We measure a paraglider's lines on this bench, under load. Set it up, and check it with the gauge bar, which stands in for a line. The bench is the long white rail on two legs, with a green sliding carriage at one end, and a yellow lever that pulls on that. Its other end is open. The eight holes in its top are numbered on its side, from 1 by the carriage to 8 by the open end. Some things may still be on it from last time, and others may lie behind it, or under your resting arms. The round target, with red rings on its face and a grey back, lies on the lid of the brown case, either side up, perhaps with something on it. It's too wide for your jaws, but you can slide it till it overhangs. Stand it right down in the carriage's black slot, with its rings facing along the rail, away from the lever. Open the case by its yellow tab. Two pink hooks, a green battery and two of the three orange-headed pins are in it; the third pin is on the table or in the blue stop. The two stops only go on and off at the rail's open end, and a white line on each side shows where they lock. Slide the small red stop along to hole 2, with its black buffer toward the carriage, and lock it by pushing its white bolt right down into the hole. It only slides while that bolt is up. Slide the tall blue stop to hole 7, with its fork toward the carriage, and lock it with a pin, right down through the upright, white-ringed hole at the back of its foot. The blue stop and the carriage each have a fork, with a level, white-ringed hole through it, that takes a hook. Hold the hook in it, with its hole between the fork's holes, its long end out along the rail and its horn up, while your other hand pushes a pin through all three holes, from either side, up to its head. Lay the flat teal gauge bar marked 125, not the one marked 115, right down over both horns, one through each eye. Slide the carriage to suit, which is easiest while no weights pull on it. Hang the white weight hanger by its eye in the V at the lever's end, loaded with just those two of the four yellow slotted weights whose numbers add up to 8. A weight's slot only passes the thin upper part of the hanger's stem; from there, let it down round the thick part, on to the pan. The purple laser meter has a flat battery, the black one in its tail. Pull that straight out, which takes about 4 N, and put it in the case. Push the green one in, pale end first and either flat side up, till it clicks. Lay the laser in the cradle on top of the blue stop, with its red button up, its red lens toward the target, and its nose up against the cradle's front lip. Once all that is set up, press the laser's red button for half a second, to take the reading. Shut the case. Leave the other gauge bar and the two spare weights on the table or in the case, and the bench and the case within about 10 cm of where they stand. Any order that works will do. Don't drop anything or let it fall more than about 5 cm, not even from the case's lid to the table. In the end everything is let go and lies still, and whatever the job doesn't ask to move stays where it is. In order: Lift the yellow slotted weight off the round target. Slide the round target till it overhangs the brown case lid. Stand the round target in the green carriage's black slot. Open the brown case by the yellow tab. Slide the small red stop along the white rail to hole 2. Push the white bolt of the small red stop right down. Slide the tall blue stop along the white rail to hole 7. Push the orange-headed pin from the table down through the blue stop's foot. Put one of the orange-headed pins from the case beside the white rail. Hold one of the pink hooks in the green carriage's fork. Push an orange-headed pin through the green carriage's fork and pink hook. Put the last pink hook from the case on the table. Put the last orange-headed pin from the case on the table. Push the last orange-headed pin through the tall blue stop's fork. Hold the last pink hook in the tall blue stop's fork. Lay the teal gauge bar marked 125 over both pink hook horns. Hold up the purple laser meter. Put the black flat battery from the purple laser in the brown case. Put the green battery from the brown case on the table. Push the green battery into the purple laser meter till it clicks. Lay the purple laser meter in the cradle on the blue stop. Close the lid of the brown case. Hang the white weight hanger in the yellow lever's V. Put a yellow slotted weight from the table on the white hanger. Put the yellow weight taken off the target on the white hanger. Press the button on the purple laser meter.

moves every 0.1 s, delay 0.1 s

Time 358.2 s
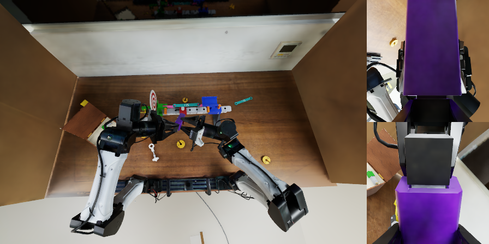C570 R492651303404497529522428566038 L489642295586548520525428565024

R504513512496506498490 L505490493502504496490
R504513511496506498490 L506490492501505495490
R505514512495506498490 L507489492501505495490
R505515513495507498490 L508487490501506494490
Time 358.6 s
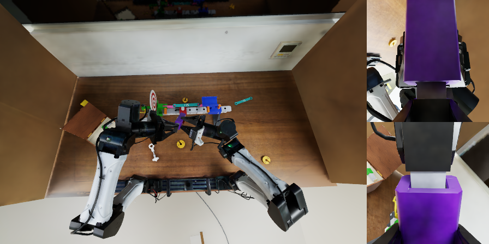C570 R492652305405498531523429566038 L489641295586547521525427564024

R505517514494507497490 L508485489501506493490
R506518516494508497490 L509485489501507493490
R506519517493509497490 L509484488502507493490
R506520517493509497490 L509484488502507493490
R506520518493509497490 L509484488502507493490
R506520518493509497490 L509484488502507493490
R506520517493509497490 L509484488502507493490
R506520517493509497490 L509484488501507493490
R506520517493509497490 L508485488501507493490
R506520517493509497490 L508485488501507493490
R506520517493509497490 L508485488501507493490
R506520517493509497490 L508485488501507493490
R506520517493509497490 L508485488501507493490
R505517515494508497490 L506485488500506494490
R504515513495507498490 L503484488500506495490
R503512510496505498490 L501484488500506496490
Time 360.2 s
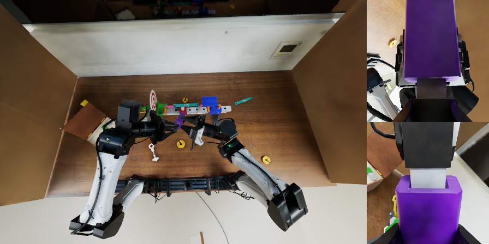C570 R492652305405498531523429566038 L489641294586547521525427564024

R502510508497504498490 L499484489500506496490
R501505505498503499490 L499487492500505497490
R500504503499502500490 L500490494500504497490
R499501497499498500490 L498491501503501499490
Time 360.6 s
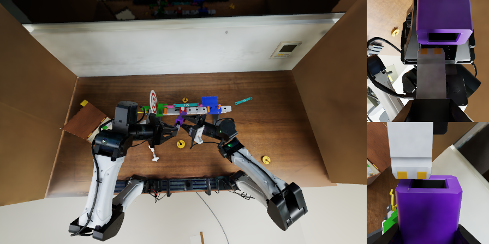C570 R493653308407499537526429565038 L489638289588545515525429566024

R497501492499495500490 L496493503504499501490
R496501491499494500490 L495492503504499502490
R496500490500494500490 L494491503504499503490
R496500490500494500490 L494492504504498503490
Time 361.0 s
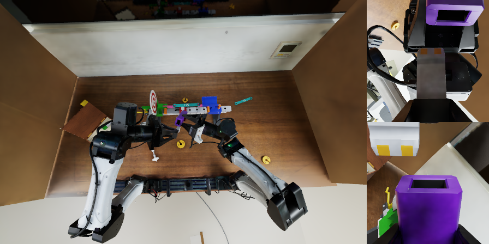C570 R493653308407499537527429565038 L489636286588545514526430566024

R496499489500494500490 L494493506504498503490
R496499488500493500490 L494495505503498503490
R496498488500493500490 L494495506504497503490
R495498488500493500490 L494496508504497503490
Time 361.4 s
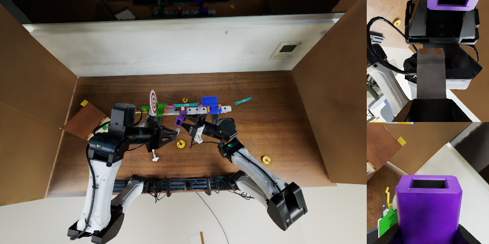C570 R493653308407499537527429565038 L488634285588545513526430566024

R496498489500494500490 L494498510504497503490
R496498489500494500490 L495499511504497503490
R496498489500494500490 L495500511503497503490
R496498489500494500490 L495500511503497503490
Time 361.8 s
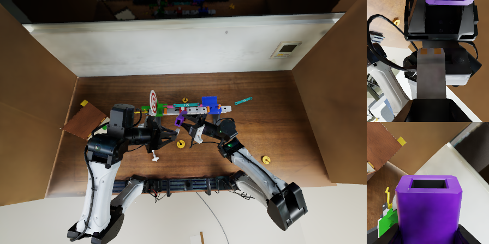C570 R493653308407499537527429565038 L488633284588545514526429566024

R497498490500494500490 L495500512503497503490
R498498492500495500490 L495501511503498503490
R498497494500497501490 L497503509501499503490
R499497497 L498504506
